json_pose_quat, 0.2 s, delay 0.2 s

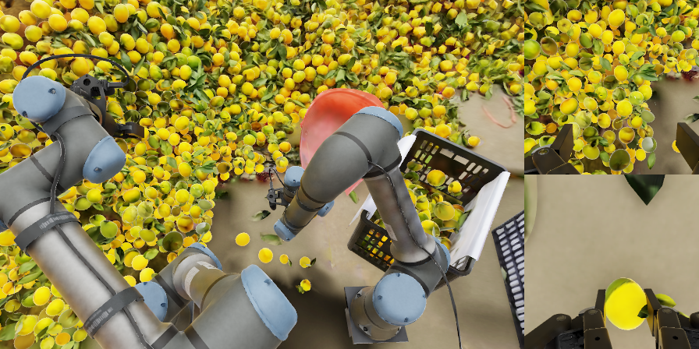R 424 -105 23, -1 0 -100, 100 2 -1, 35. L 378 376 609, 47 -2 -88, 0 -100 2, 87. Camera -159 30 1239, 55 -2 -84, -3 -100 0
{"right": {"position": [0.424, -0.105, 0.023], "rotation": [0.001, -0.701, -0.713, 0.004], "gripper": 0.035}, "left": {"position": [0.378, 0.376, 0.609], "rotation": [0.011, 0.970, 0.001, 0.241], "gripper": 0.087}}

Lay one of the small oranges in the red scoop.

{"right": {"position": [0.454, -0.133, 0.081], "rotation": [-0.010, -0.751, -0.661, -0.010], "gripper": 0.034}}
